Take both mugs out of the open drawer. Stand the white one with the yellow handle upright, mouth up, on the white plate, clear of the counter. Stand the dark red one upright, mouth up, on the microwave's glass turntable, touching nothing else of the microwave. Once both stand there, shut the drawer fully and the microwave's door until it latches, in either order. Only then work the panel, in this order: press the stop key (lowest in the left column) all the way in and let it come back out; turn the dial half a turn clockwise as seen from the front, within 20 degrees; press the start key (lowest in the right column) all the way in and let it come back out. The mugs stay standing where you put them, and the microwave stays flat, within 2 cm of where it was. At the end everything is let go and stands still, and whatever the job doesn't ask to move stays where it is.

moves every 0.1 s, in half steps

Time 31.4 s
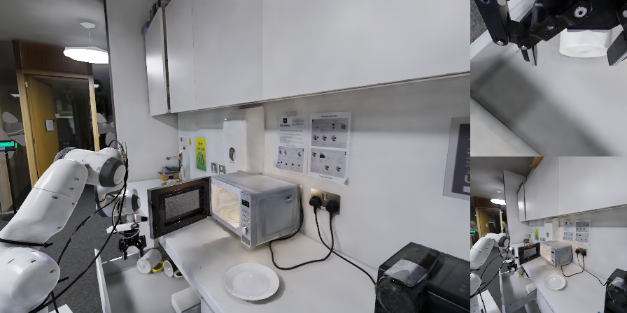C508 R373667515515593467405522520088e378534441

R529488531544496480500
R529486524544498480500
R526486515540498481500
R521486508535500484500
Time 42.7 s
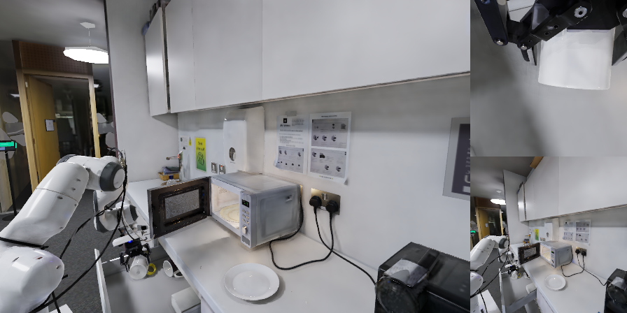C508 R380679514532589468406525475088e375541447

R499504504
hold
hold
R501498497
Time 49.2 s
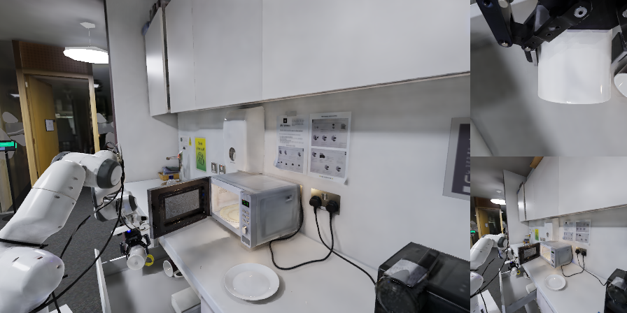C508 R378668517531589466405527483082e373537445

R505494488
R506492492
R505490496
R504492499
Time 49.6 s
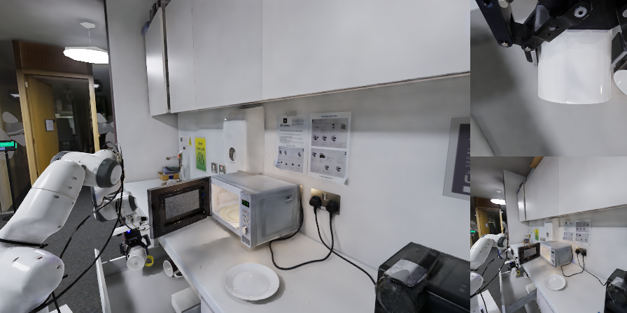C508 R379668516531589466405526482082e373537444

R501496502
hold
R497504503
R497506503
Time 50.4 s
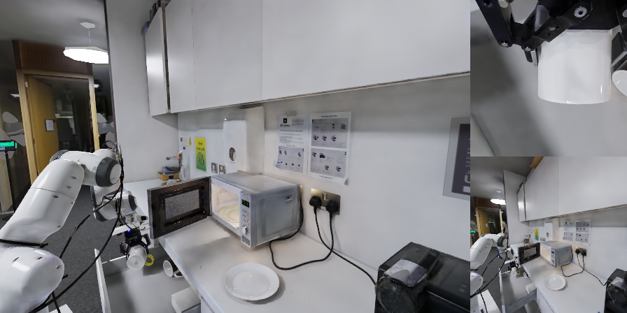C508 R379667516531589467405526482082e373535443

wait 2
R487476466509510495490
R471450431516518491490
R474424401524526482490
R485402381528530476490
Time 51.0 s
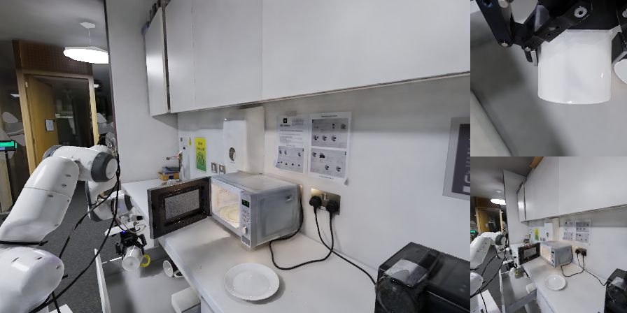C508 R375663510531590470405530491082e371529437

R508392375530530469490
R529392375531530467490
R556398381532528462490
R576402391533526460490
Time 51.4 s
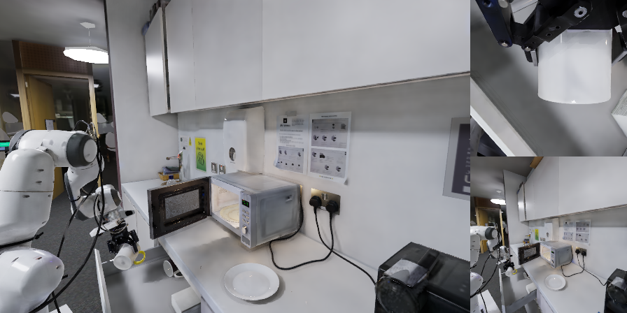C508 R378650494540588476410543509082e366515420

R589414410531522460490
R592424428528518464490
R590432441527516466490
R567450461521510474490
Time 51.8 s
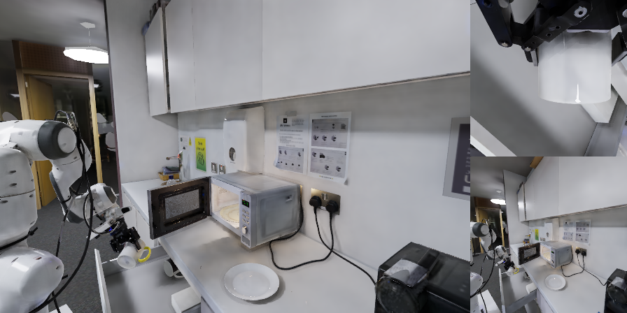C508 R388642483551584480419554521082e362509406

R567452466519510475490
R569450467520510472490
R579444464522512470490
R567450472519510475490
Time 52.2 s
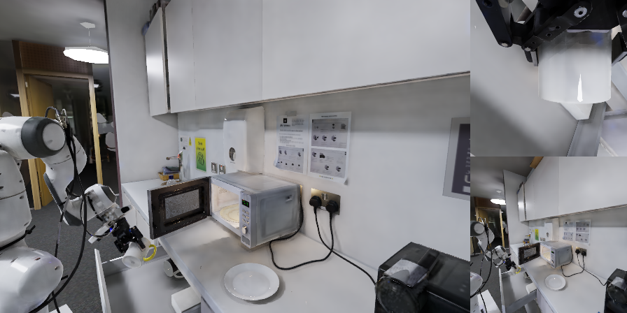C508 R399636476560578483428562531082e360507397

R570446469519510475490
R574442470520510472490
R583438465522512470490
R569448471517510475490
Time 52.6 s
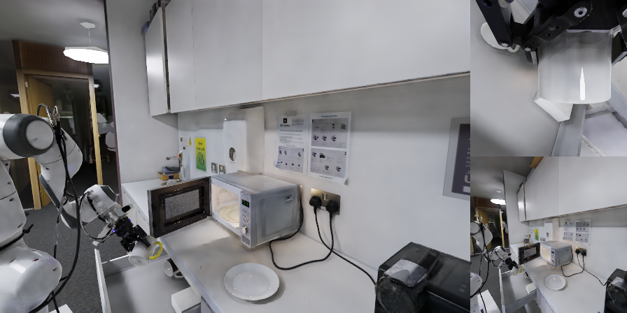C508 R407632472566574484435566538082e359506391

R572448470519510475490
R576446469521510474490
R586442466522512472490
R569450473518510477490
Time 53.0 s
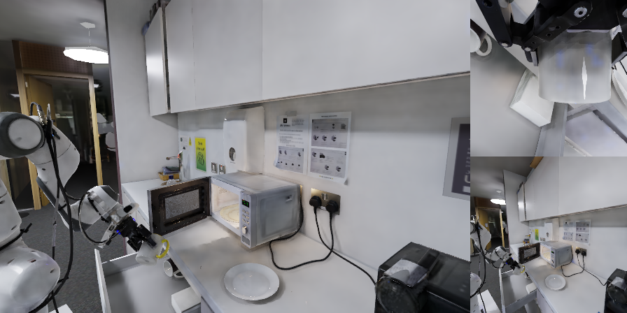C508 R418626465573567485446569548082e357506385

R572452475520510479490
R576452475522510478490
R586450472526512477490
R570458482521508481490
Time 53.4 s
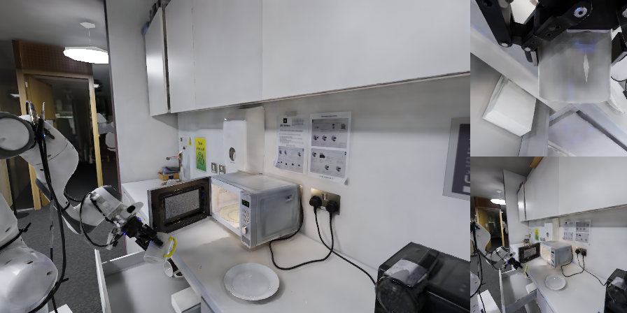C508 R428622460578561485456570557082e356506381

R572460481524508482490
R576460482525508481490
R587458478529510480490
R570464484524508484490
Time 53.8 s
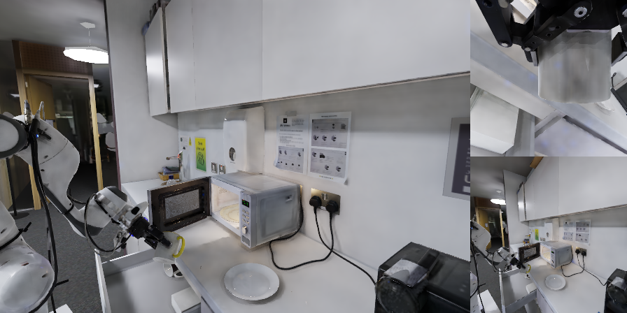C508 R437619456581557486464567565082e355506379

R572466483525508486490
R577466485527510485490
R589464482530510484490
R573468487525508486490
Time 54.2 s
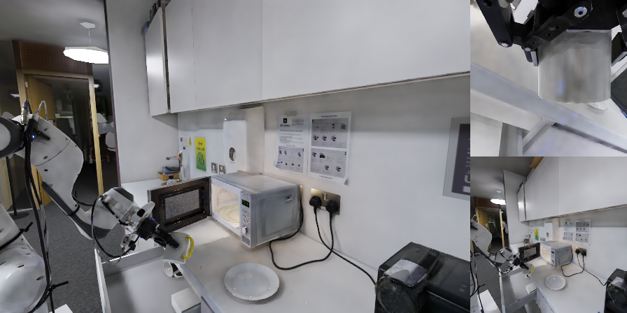C508 R448617451583554486472562574082e355506378

R578470487525508488490
R583470490529508486490
R595468488531510486490
R582472494526508489490
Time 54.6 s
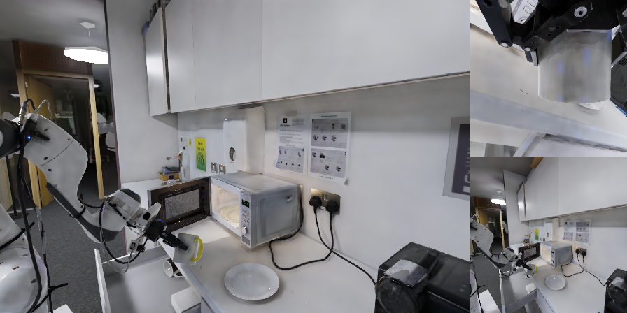C508 R459614446585551488481552583082e356506378

R587474497526508489490
R594476499530510488490
R606478497532510488490
R592484500527508491490
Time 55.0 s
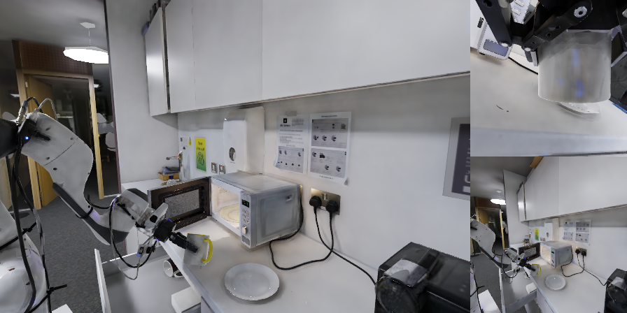C508 R469612442587549489488542590082e358505378

R597486500527508491490
R601486499529510491490
R613484497530510490490
R597486500525508492490
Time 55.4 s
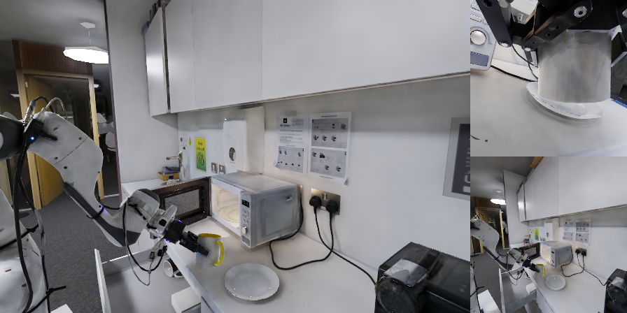C508 R480611438587548490495530595082e363505381

R601488499524508490490
R604490498526510489490
R614490495530510488490
R596492498523506493490
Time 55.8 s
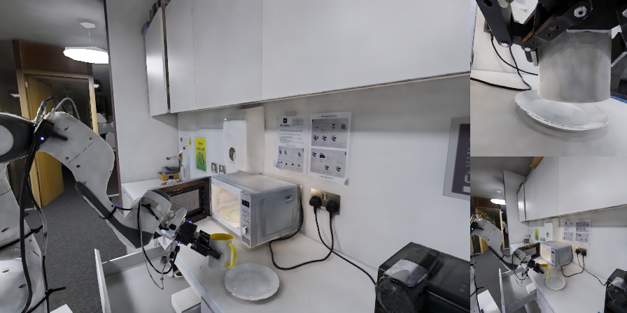C508 R490610436588546490501519598082e368505384

R600498497523506493490
R604500496524508490490
R609502494524508490490
R609522492520506491490
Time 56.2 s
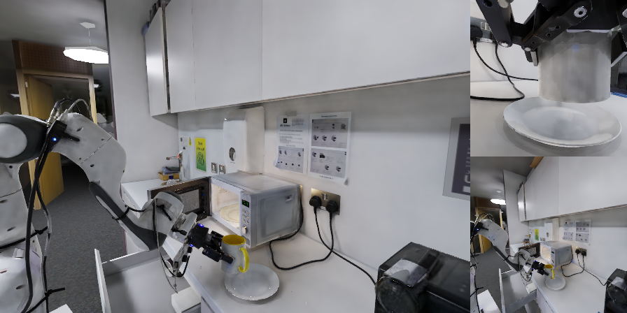C508 R502611432589544490508507599082e375507388

R603536494517504493490
R594544497513502494490
R575548505509500495490
R559544513504498494490
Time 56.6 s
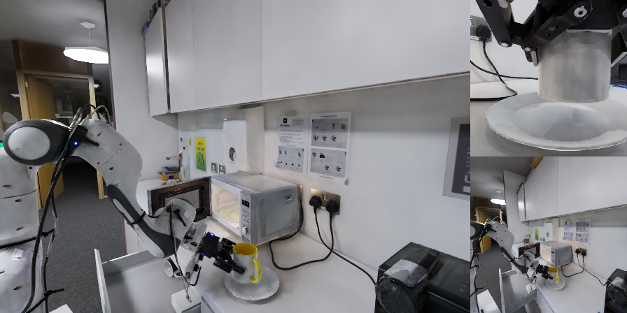C508 R510616429589543490511501599082e383509393

R547538514503498495490
R540528514503496495490
R538514513502496493490
R535506512502496493490
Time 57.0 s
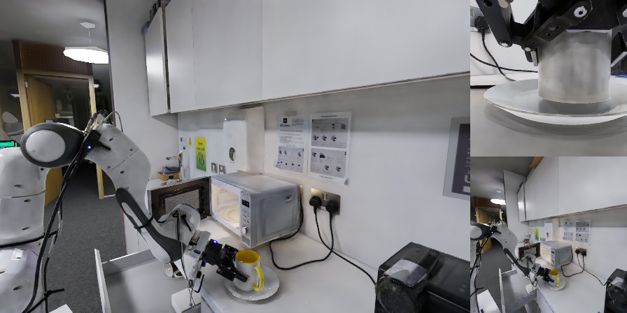C508 R512624429589545490511500599082e389511397

R533504510502498493490
R532504508499498492490
R530506509499498492490
R530508509499498492490
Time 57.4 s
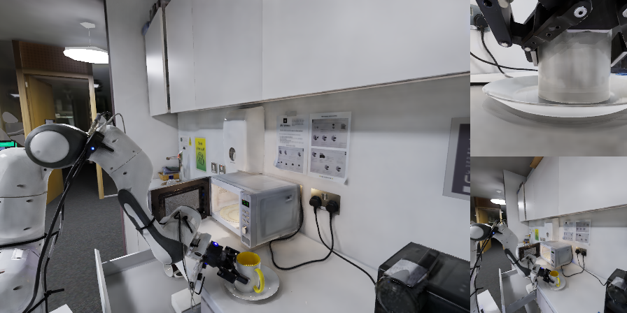C508 R513625429589544490511500599082e390512398

R528506510499496492490
R526506510500496494490
R525506511500498494490
R525506511
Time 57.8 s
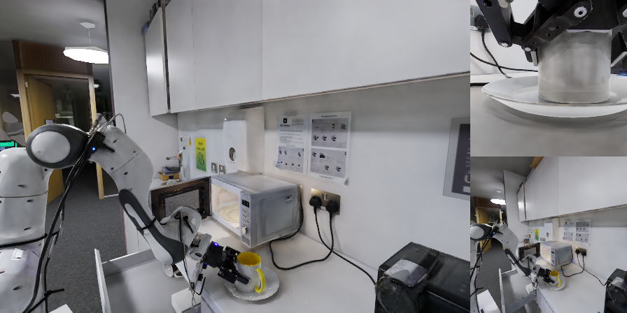C508 R513625429589544491510500599082e390512398

R524506509
R524506509
R522506510
R516504510
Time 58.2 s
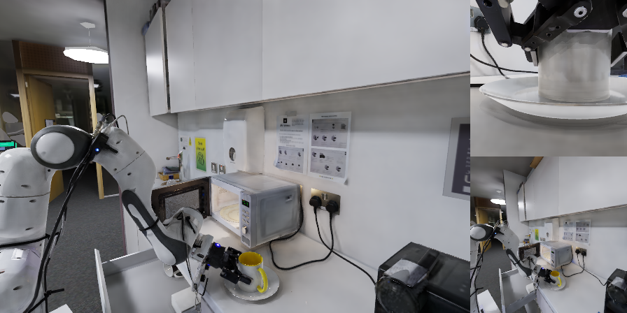C508 R516626430590542491510499599082e392513399

R509504508
R502504506
R497504503
R494504502
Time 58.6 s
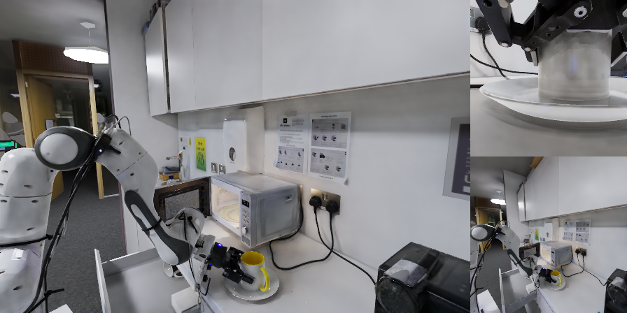C508 R517626430591541491510499599082e393514400

R494504500
R494504500
R494504500501498502514
R494504500501498502506
R494504500501500502506
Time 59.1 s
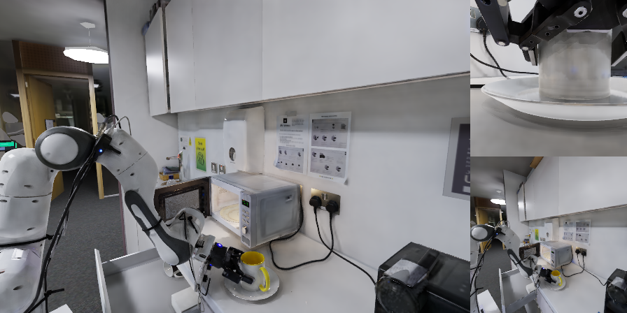C508 R517626431591541492510499600086e393514400

R493502498
R496496495
R498492492
R499492492
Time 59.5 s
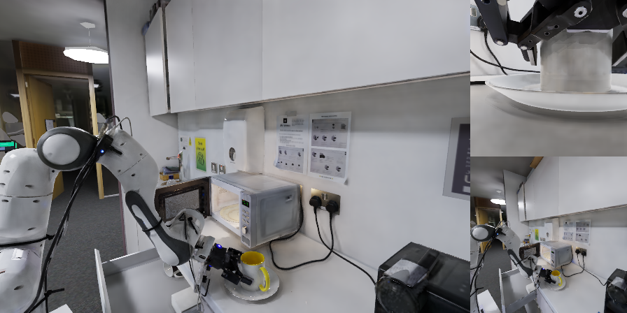C508 R516627431591541492509499600088e393514401

R498492492
R496492495
R497492497
R497492499
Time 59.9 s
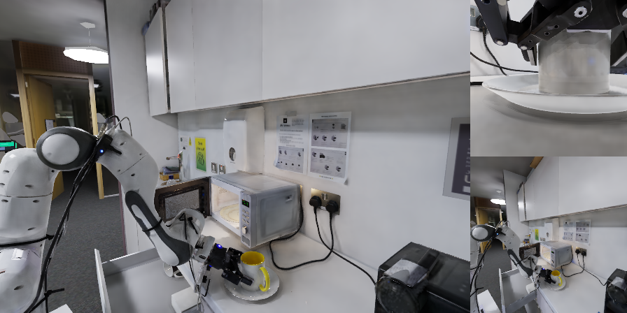C508 R517627431591542492510499600088e393514400

R485490499
R475488500
R452484501
R434480504
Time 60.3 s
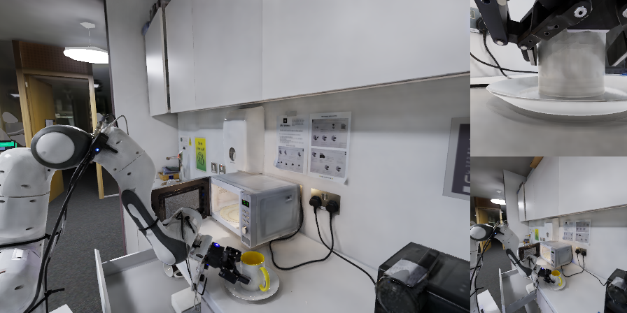C508 R513626431590542492510498599088e390512399

R420468507
R412454507
R415446504494500496500
R415446511499506503463
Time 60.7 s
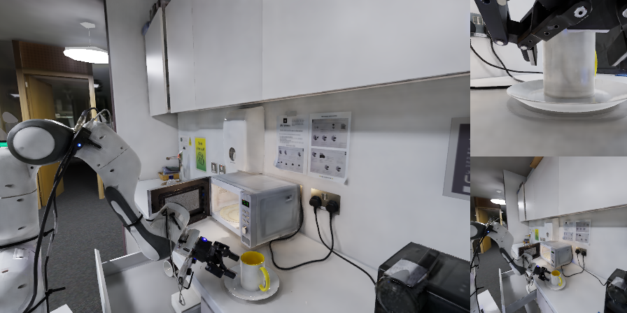C508 R502622433589545493510497599087e382509394

R416450514503514510463
R422462525509522520465
R429474534512524525474
R435486540514526531483
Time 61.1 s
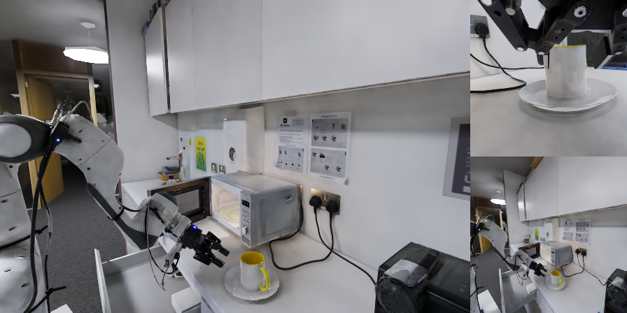C508 R490616437582555486522492597055e373506388

R440494541516528535492
R442500542516528537500
R445498545516528537500
R450496546516528537500
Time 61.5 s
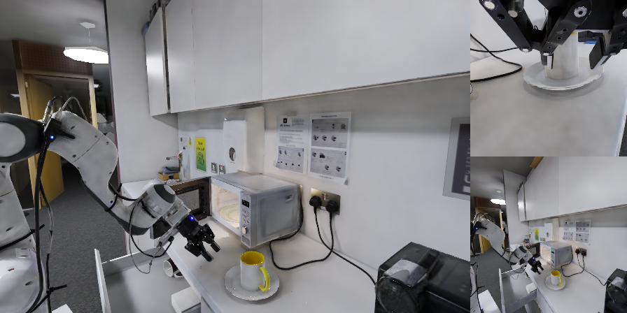C508 R481616443569570483536487592050e369506386

R452496545514530536500
R451496543514530536500
R451498543512530536500
R449498544512530538500
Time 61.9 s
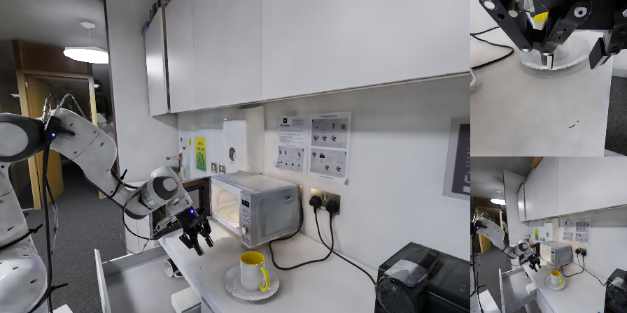C508 R472616451549586483554485583050e368506386

R447500544512532538500
R446500547513532540500
R446502549511530541500
R446506549512530542500
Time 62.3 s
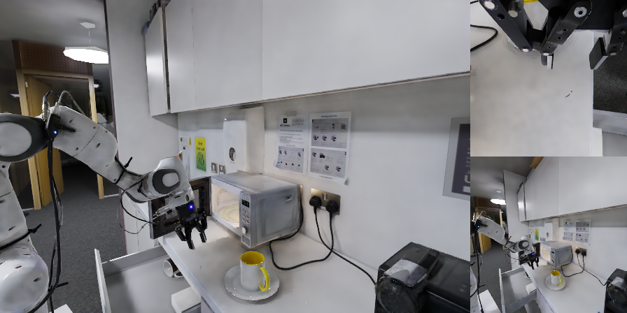C508 R464615457532594487568487572050e368506386

R447508551512530542500
R447512551512530542500
R447514551514530544500
R445518551514530544500
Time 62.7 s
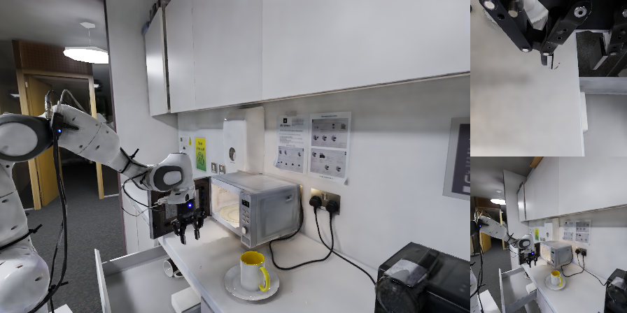C508 R454614465508600496581495558050e370506388

R443520550516528543500
R438524549515528541500
R435528546518528543500
R431530546520528542500
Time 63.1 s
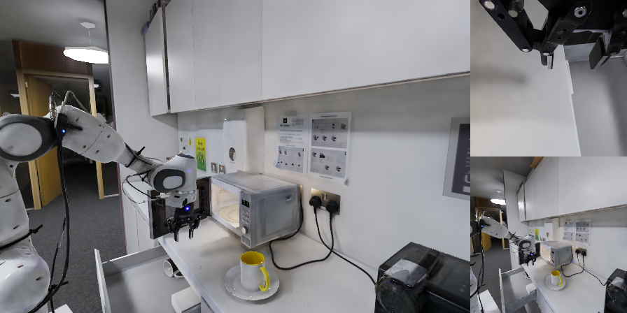C508 R445616472490599510589505544050e371506389

R428534542522528541500
R422542538521528539500
R417546537523528539500
R417550535524530536500
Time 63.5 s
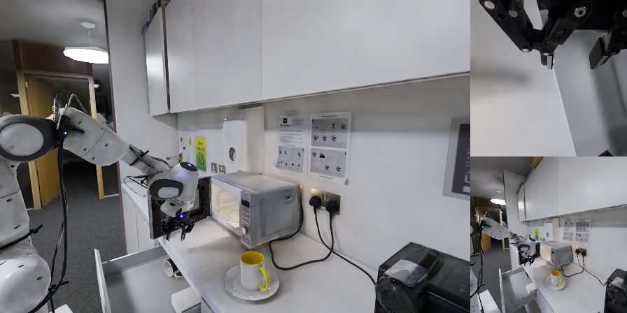C508 R436619478475594524593516533050e371506390

R417552535526530534500
R414554532527530531500
R414554532527532531500
R411552531529532531500
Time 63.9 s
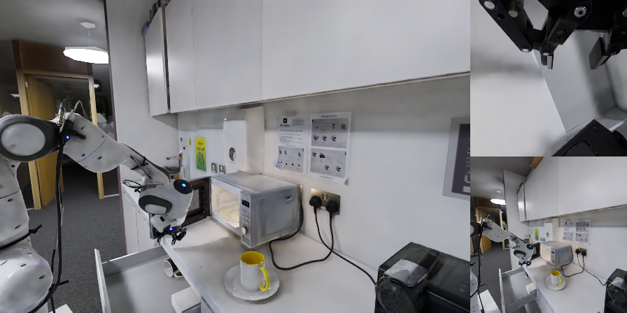C508 R422627484465582545594529520050e371506390

R412550528529532531500
R412548528529530531500
R415548530527530531500
R418552533527530531500
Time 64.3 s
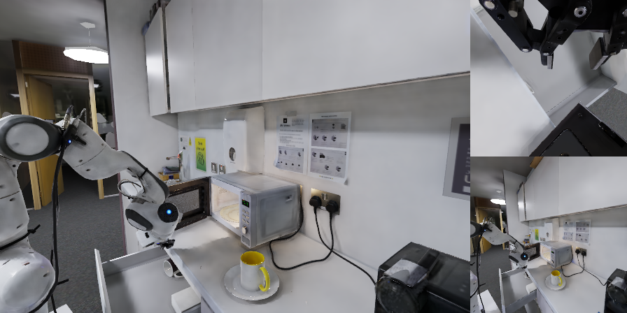C508 R411631488463569562591539511050e371506391

R422558538526530529500
R428568544526530529500
R433574551526528529500
R454560540518518524500
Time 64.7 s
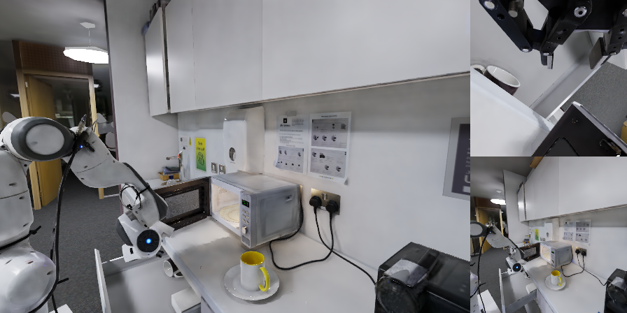C508 R400639493467554578587550501050e373507397

R466566545516518522500
R472570555518522522500
R475560552517518520500
R477574558514518518500
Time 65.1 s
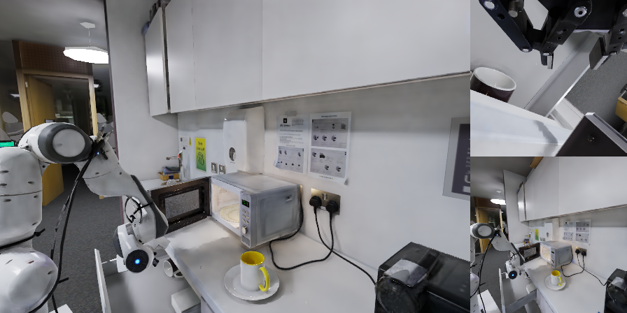C508 R396647498473544586581559495050e378512409

R484580562514520518500
R487580565514520518500
R489580563514516517500
R491574556511514515500
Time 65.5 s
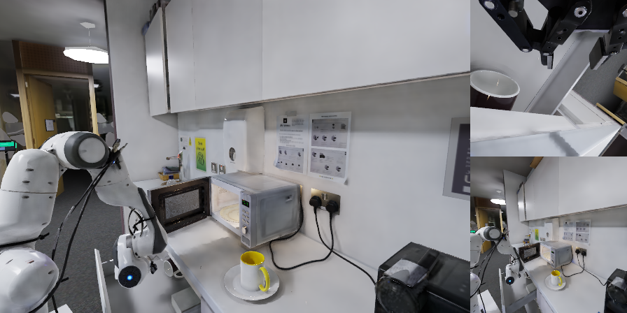C508 R394656504480537591576564491050e382518420

R495564550510512511500
R495552544508508510500
R494542540508506510500
R493534536507506508500
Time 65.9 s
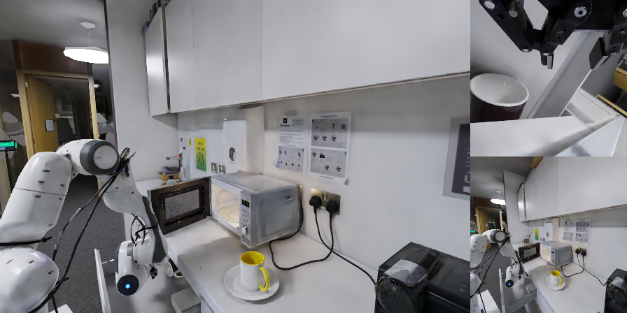C508 R395662507484534593573567488050e385524428

R492530534509506508500
R491530530509504508500
R490530528507504508500
R492530528507504508500
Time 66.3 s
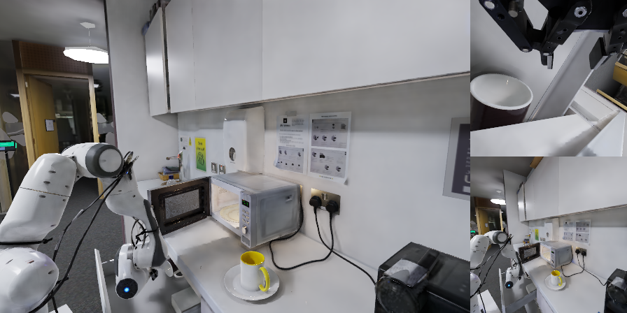C508 R395664509486533593572568487050e386526430

R491524524506502506500
R490518522506502506500
R490514520506500504500
R491512518506500504500
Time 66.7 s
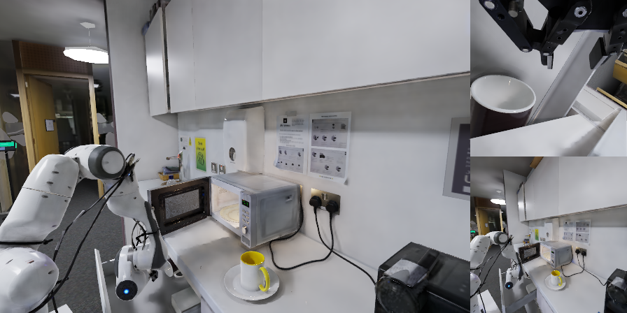C508 R395666510487532594571569487050e387528432

R491510518506500504500
R490510516506500504500
R492512513504500505500
R497510509
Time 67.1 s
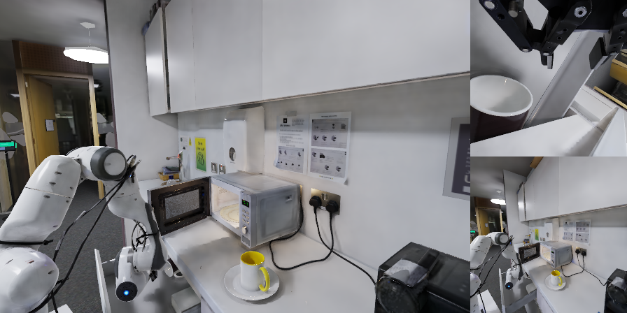C508 R394667512486530594570570488050e387530433

R501506504
R504500501
R504496499
R502494499
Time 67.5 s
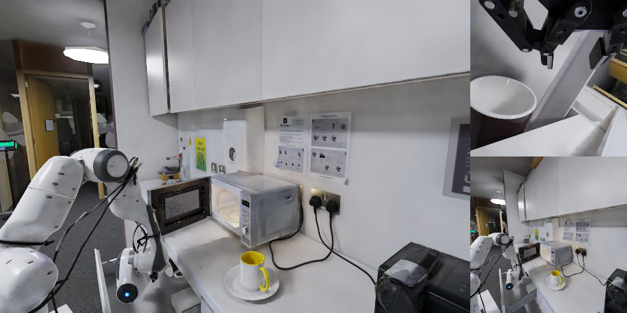C508 R394668512486530594570571488050e388531434

R497494499
R497494499
R497494499
R497496499
R497496499
R497496499
R499496498
R499496498
R499496498
R499496498
R499498496
R499498496
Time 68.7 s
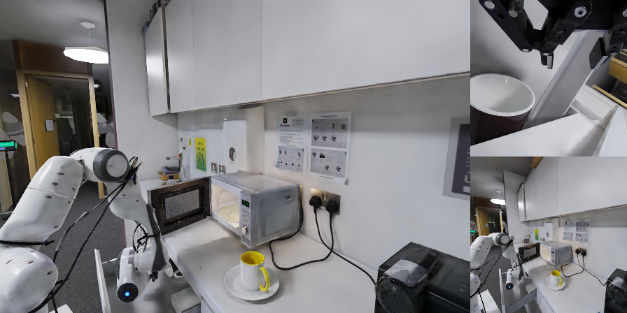C508 R394667513486529595570571489050e388531434

R496500495
R497500497
hold
hold
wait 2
